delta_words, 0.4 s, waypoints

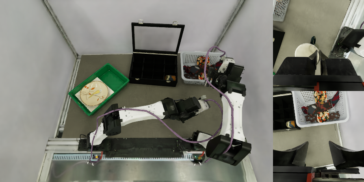R 407 714 447, 16 67 73, 98 0 -21, 75. L 250 784 279, 63 74 25, 33 4 -94, 7. Camera 958, -3 87 49, 100 4 0

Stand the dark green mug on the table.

R left 1 down 3 near 1 ccw 1 open 1 L right 14 down 49 away 5 tipaway 1 tipleft 2 close 7
